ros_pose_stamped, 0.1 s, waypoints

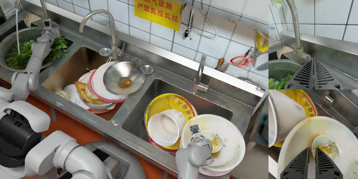R 455 -466 297, 55 6 -84, 57 -76 32, 23. L 769 703 318, 78 53 -35, 56 -83 0, 0. Camera -174 -462 1418, 53 30 -79, 50 -86 1
right_pose: {position: {x: 0.4554, y: -0.4659, z: 0.2965}, orientation: {x: 0.896, y: 0.339, z: 0.278, w: 0.072}}
right_gripper: {position: 0.0230}
left_pose: {position: {x: 0.7695, y: 0.7034, z: 0.3181}, orientation: {x: -0.784, y: -0.243, z: -0.546, w: 0.167}}
left_gripper: {position: 0.0000}

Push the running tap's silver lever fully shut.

right_pose: {position: {x: 0.4571, y: -0.4649, z: 0.2885}, orientation: {x: 0.897, y: 0.339, z: 0.276, w: 0.072}}
right_gripper: {position: 0.0238}
left_pose: {position: {x: 0.7682, y: 0.7096, z: 0.3181}, orientation: {x: -0.785, y: -0.242, z: -0.546, w: 0.166}}
